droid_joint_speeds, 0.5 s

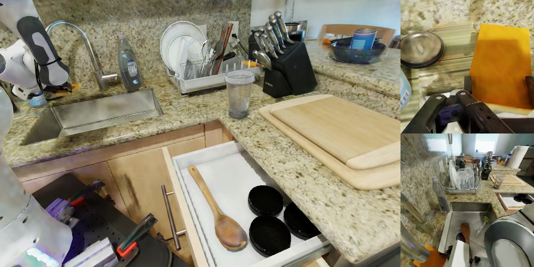R joints 35 36 26 -106 -130 155 -54, 397 645 218, 60 56 -57, 69 -73 1, 61. Camera 44 -436 522, 66 51 -55, 57 -82 -7

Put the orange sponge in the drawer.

[-0.03, 0.00, 0.04, -0.01, -0.01, -0.02, -0.01, 0.76]
